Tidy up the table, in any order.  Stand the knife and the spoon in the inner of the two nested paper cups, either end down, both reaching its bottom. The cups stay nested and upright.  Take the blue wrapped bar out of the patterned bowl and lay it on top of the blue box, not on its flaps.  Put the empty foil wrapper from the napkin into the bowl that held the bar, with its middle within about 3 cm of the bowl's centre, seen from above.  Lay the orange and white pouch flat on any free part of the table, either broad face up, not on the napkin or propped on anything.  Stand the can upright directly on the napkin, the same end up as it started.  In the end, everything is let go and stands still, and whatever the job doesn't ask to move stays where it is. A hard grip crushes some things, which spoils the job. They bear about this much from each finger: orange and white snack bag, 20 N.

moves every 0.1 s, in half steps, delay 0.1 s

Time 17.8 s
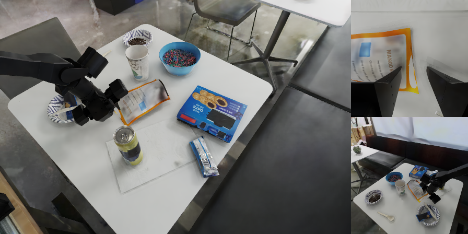C554 R447634352528594517419533452043

R481452492498494500500
R475440489494490503500
R468456497485470508500
R462476504477450513500
R449494510468426522495
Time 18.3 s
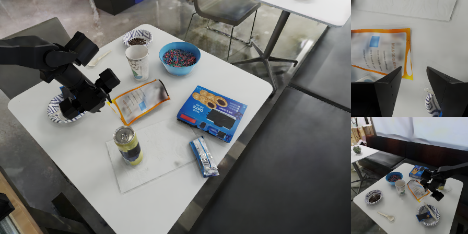C554 R439623351518598512432521430041

R441498514465412528495
R435498517469404533500
R437500515474404537500
R441498514480414536500
R445498512484422536500
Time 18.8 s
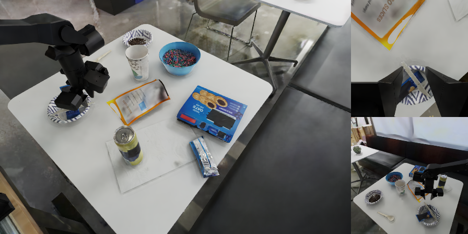C554 R424622355485598491502491400038

R455498511489438531495
R465498508493452527495
R476500505496470519500
R486500502499482512500
R494502501499492506500
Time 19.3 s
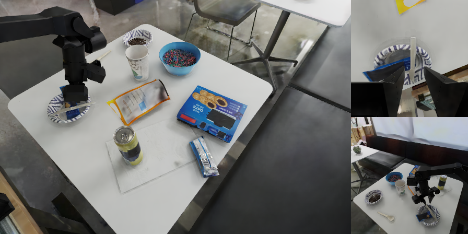C554 R418622356472594481534491406033

hold
hold
hold
hold
R496510496503498506500
R495520494507498511500
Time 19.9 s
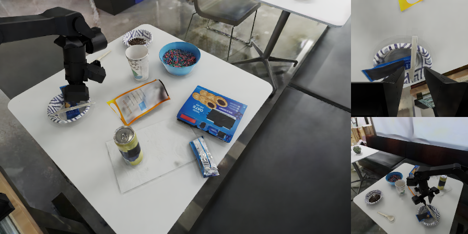C554 R417623356469593481535492407033

R489540493509498513493
R487550493509500511493
R489542495505500506500
R492526497
R496510498498500500473
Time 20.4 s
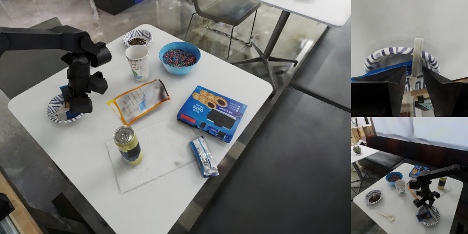C554 R415632355464592486536499407025

R498504500498500502476
R498500500500500502490
R500500500500500500493
R498502500500500500493
R498500500500500500493
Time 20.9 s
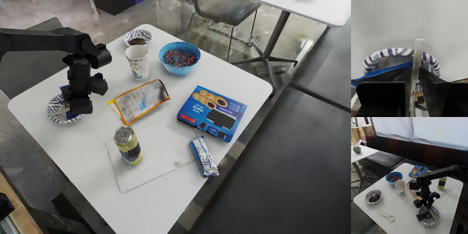C554 R415632355464592485536499407008

hold
R500484498
R500468498
R508440501506498497493
R515418504510496495493
R540412520524492483493
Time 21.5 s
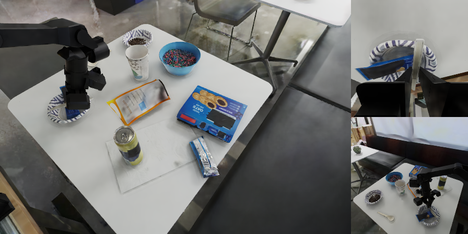C554 R416622355465593488537502407008

R564416531537486474493
R578424552545480465493
R579428564544480461493
R576432574544478459493
R579436580542478457493
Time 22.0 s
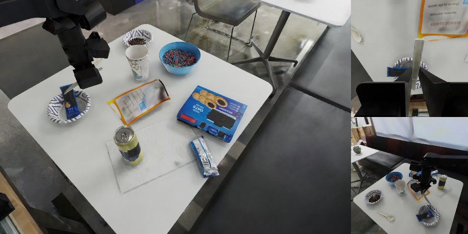C554 R436602371495597523556522420008

R579440584537478456493
R578442588537478454493
R578446588537480454493
R576448590535482452493
R574452587531486452493
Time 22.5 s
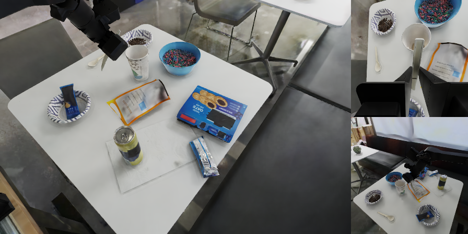C554 R454590391521583551576519438008

R567456581527488455493
R553466565522492463493
R544472552517494472493
R528482535512496481493
R516488522507498487493
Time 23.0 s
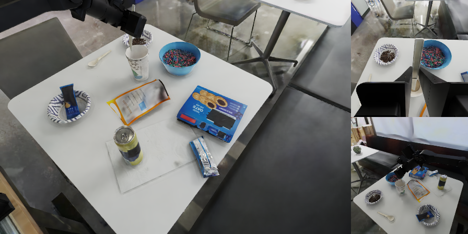C554 R468582407539563567584505446008

R507496509504500496493
hold
hold
hold
R500514502
R500530504498500500493
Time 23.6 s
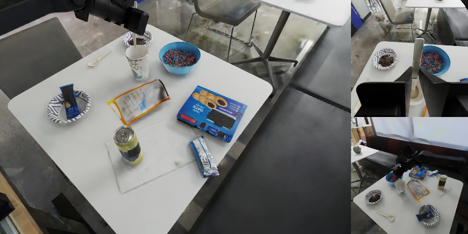C554 R469584408540562568584504446008

R503562506494500503493
R501584508492500505493
R503590508492500505493
R503582506492500505493
R505570506492500505493
